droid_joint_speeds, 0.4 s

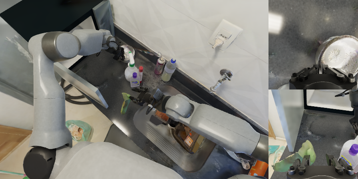R joints -127 -46 85 124 89 -18 -4, 377 92 178, 17 74 -65, 98 -17 6, 42. L joints 127 70 -39 -67 111 12 -33, 644 257 33, 26 -20 -95, 96 -7 27, 9. Camera 123 -26 935, 34 14 -93, 37 -93 0

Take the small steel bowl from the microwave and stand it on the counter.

[0.00, 0.00, 0.00, 0.00, 0.00, 0.00, 0.00, 0.53, 0.03, -0.04, -0.06, 0.01, 0.08, -0.02, 0.00, 0.55]
